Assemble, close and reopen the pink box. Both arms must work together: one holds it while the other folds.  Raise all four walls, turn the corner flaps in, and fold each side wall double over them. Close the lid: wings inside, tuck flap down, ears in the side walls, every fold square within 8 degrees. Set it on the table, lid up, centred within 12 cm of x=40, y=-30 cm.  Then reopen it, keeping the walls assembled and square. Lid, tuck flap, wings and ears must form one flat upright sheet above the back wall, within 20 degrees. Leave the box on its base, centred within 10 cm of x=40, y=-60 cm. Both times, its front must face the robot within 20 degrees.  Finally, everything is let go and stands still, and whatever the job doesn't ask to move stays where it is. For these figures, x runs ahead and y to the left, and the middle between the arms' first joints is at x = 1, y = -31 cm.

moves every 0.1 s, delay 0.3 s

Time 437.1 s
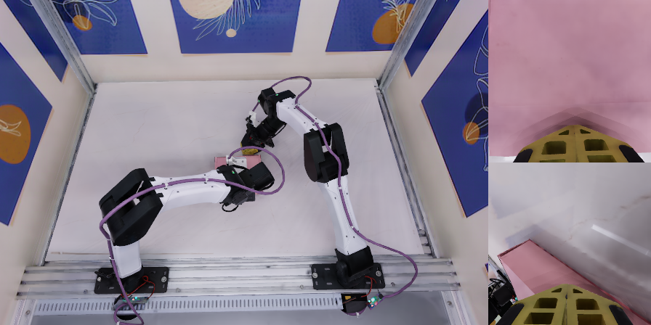C560 R497733392437573473575566504000 L493728357495587549600502506000

L494493497504499500500
L495493497504499500500
L498494499
L498497499
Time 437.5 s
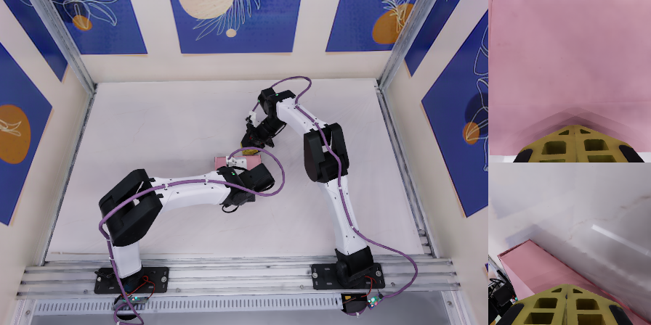C560 R497733392437573473575566504000 L493728357495586551600502506000

hold
L499501499
hold
hold
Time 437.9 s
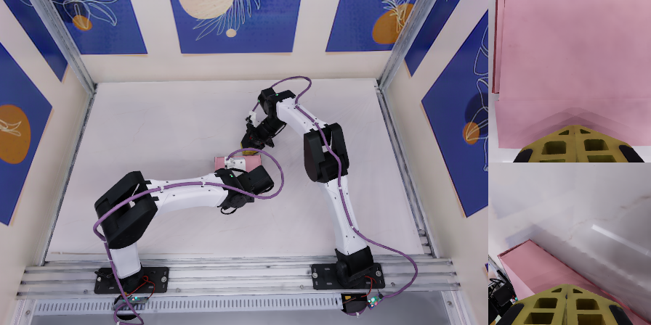C560 R497733392437573473575566504000 L493726356495584553600501507000

hold
L500502499
L500503498501500500500
L500504498502500500500
L501505499503500500500
L501504500504500500500
L502503501504500499500
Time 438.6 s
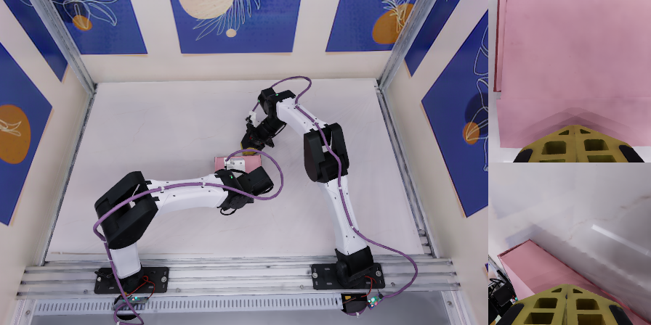C560 R497733392437573473575566504000 L492727356494584554600502507000

L501504502506500500500
L501504503507499500500
L502504504509499500500
L502504505509499499500
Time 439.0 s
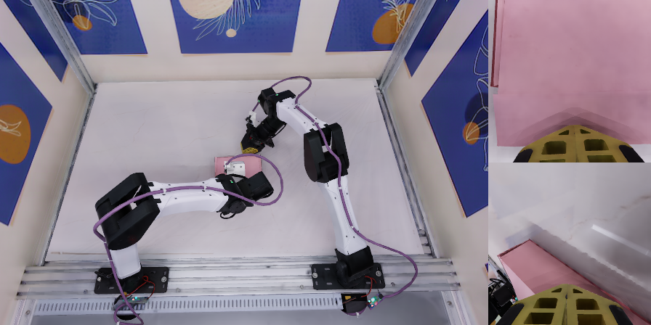C560 R497733392437573473575566504000 L492729355494583556600502507000

L502504505507499499500
L501503504504499500500
L502501504
L501502503
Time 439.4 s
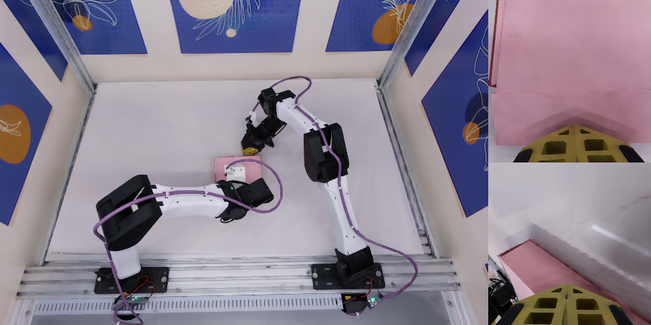C560 R497733392437573473575566504000 L492730355494578562600502507000

L501502502
L501502502
L501503501
L501503501
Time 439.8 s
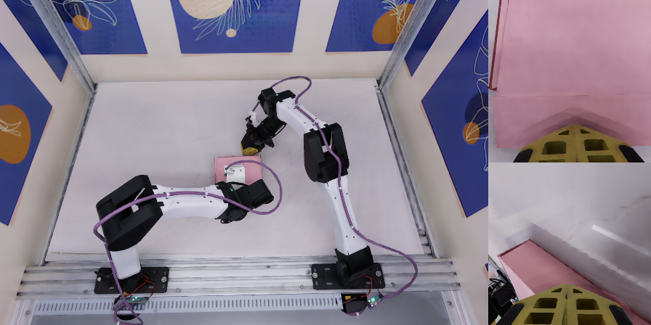C560 R497733392437573473575566504000 L492730356494577564600501507000

L501503501
L501503500
L501503500
L501502500
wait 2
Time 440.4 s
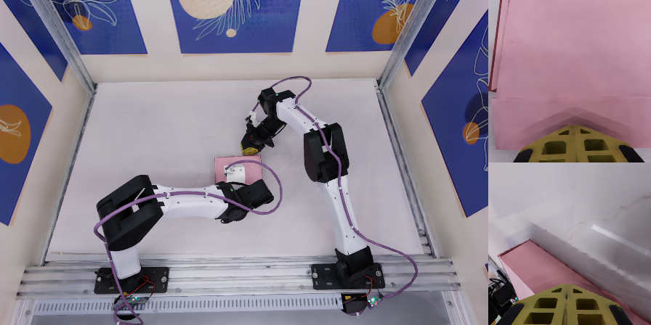C560 R497733392437573473575566504000 L492730356494576564600502508000

L502499501
L502499501
hold
hold
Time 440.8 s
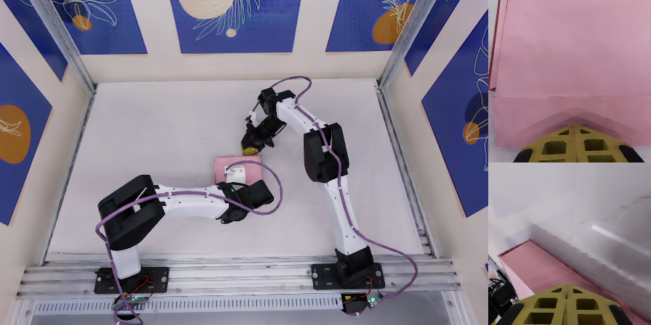C560 R497733392437573473575566504000 L492730356493577564600502508000

hold
hold
hold
L499502501503500500500
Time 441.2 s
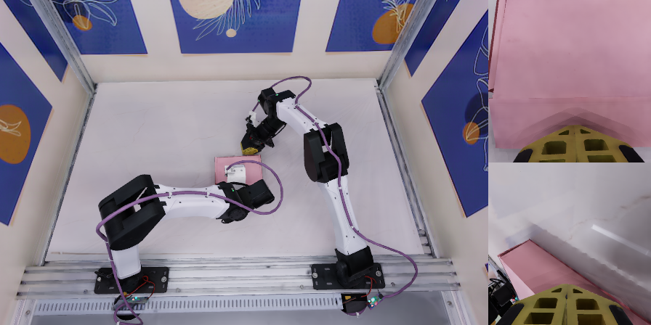C560 R497733392437573473575566504000 L492730356494576564600502508000

L499505502506500500500
L499506503507501500500
L495510502507500502500
L493511502506500503500
L493510502505500503500
L493508501504501503500
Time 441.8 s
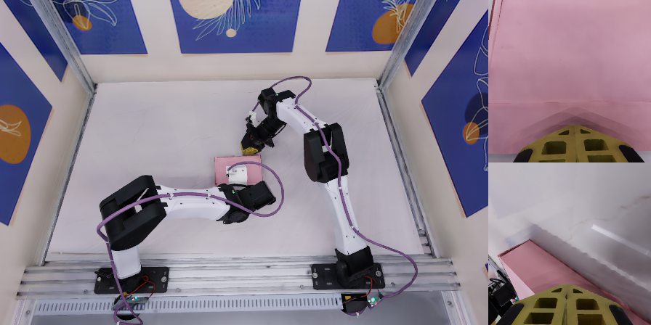C560 R497733392437573473575566504000 L494730357495573568600499508000

L493507500502501503500
L493506498501501503500
L493507497500501503500
L492507497500501504500
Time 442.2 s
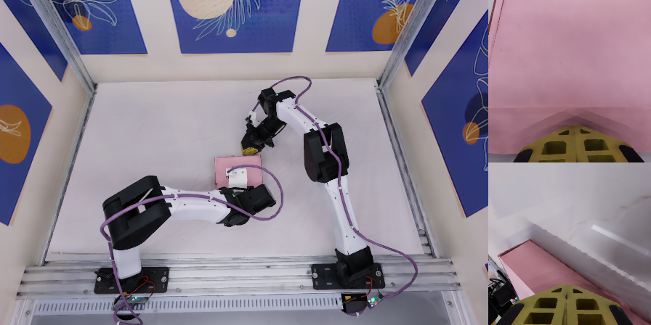C560 R497733392437573473575566504000 L494731358495570572600499508000

L492507497500501504500
L493506497499501503500
L496504498
L498502499
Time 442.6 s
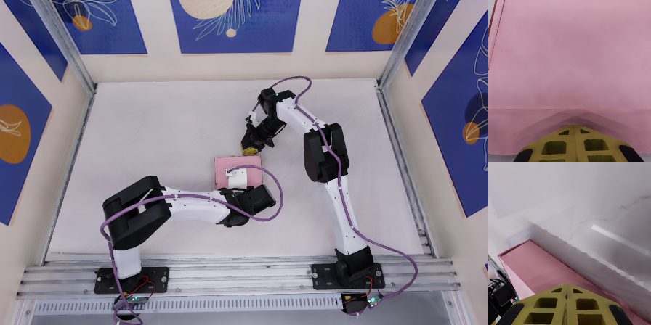C560 R497733392437573473575566504000 L494731358495569572600499509000

hold
hold
hold
hold
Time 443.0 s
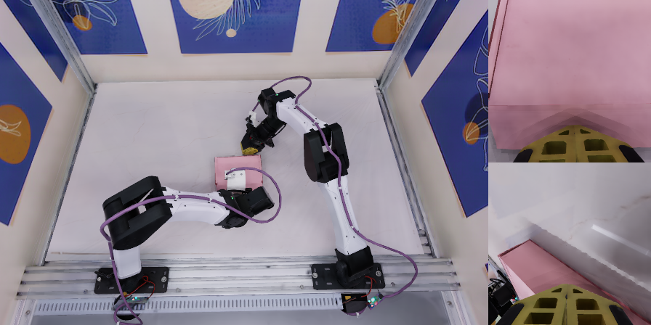C560 R497733392437573473575566504000 L492733358494569572600501508000

L500501501501500500500
L500503502503500500500
L500504503504500500500
L500505504505500501500
L501504505506500501500
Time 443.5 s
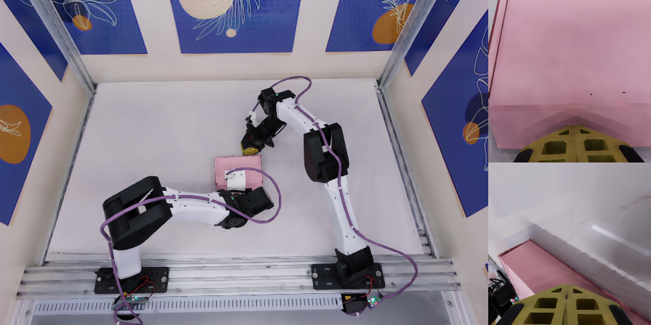C560 R497733392437573473575566504000 L492733358494569572600501508000

L501502506506500500500
L501501506507500500500
L502500506507500500500
L502500505505500500500
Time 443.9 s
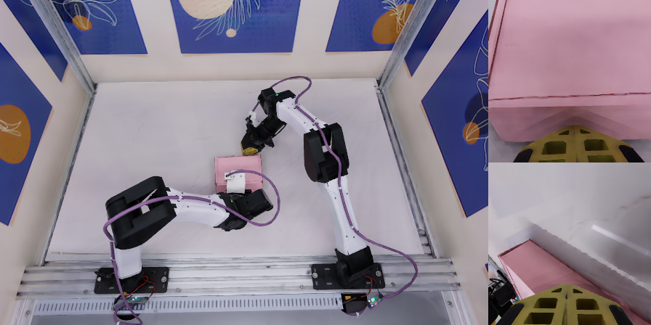C560 R497733392437573473575566504000 L492735358493566575600502507000

L502499503504500500500
L501498502
L501499502
hold
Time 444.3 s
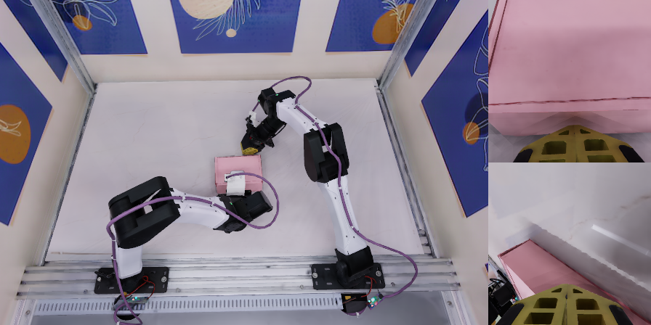C560 R497733392437573473575566504000 L492735360494563578600502507000

hold
hold
hold
hold
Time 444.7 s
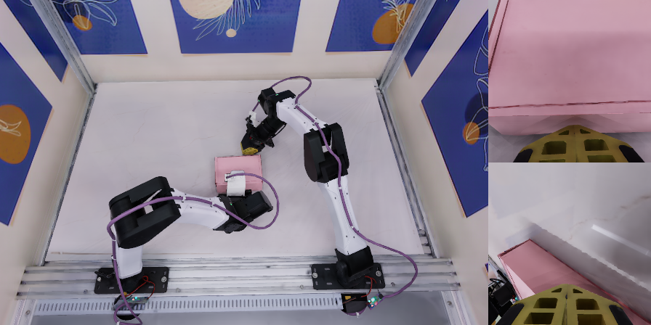C560 R497733392437573473575566504000 L492735360494561579600501507000

L500500502501500500500
L500501504503500500500
L500501504504500500500
L499501504504500500500
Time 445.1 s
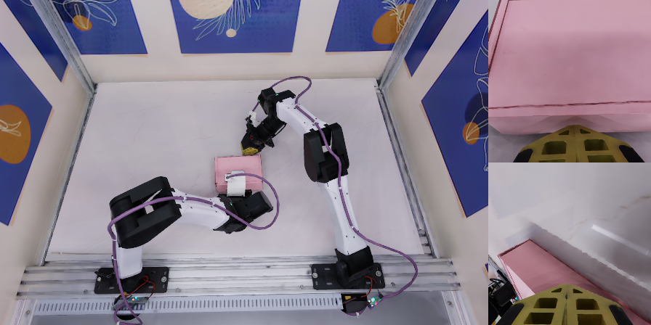C560 R497733392437573473575566504000 L492735360493561579600501507000

L499500504504500500500
L500499504504499500500
L500499503503499500500
hold
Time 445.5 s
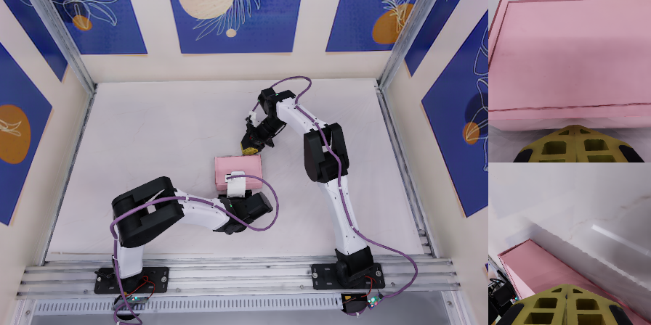C560 R497733392437573473575566504000 L492736361493558581600502507000

hold
hold
hold
hold
